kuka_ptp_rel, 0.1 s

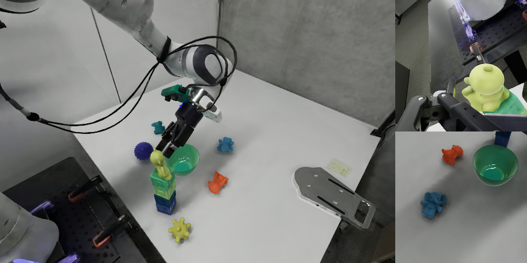R joints 16 38 -24 -101 -1 76 22, 382 -78 275, -88 -9 -47, 22 81 -55, 83. Camera 191 -414 706, 52 52 -68, 71 -70 1

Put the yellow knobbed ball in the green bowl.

PTP_REL {A1 -1.47, A2 0.23, A3 -0.44, A4 1.90, A5 0.70, A6 -0.39, A7 -0.11}
GRIP(87.6)
